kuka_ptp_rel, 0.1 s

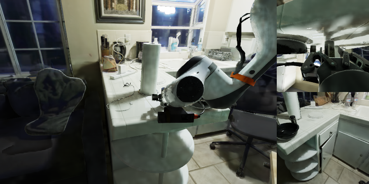R joints -13 10 28 -133 -92 124 134, 601 -14 40, 56 -67 -48, 77 64 0, 70. Camera 295 575 341, 58 -72 -38, -78 -63 1

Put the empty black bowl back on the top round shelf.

PTP_REL {A1 0.28, A2 -1.58, A3 0.52, A4 -0.69, A5 1.61, A6 -0.04, A7 -0.76}
GRIP(70.3)
